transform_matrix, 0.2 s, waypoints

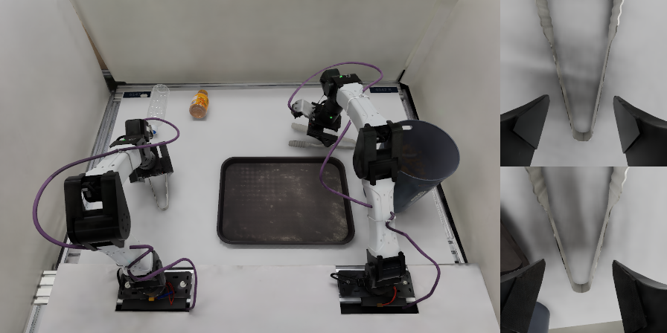R 484 -225 52, 9 19 -98, 98 -20 5, 78. L 332 344 53, 39 11 -91, 29 -96 0, 79. Camera -179 21 945, 52 2 -86, 0 -100 -2
right matrix: 0.188 0.978 0.086 0.484 0.962 -0.201 0.186 -0.225 0.200 0.048 -0.979 0.052; gripper: 0.078
left matrix: 0.874 0.290 0.390 0.332 0.267 -0.957 0.114 0.344 0.407 0.004 -0.913 0.053; gripper: 0.079

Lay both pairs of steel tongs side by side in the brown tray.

right matrix: 0.175 0.984 0.026 0.483 0.963 -0.177 0.204 -0.229 0.205 -0.011 -0.979 0.022
left matrix: 0.872 0.299 0.389 0.331 0.275 -0.954 0.118 0.347 0.406 0.004 -0.914 0.024; gripper: 0.078
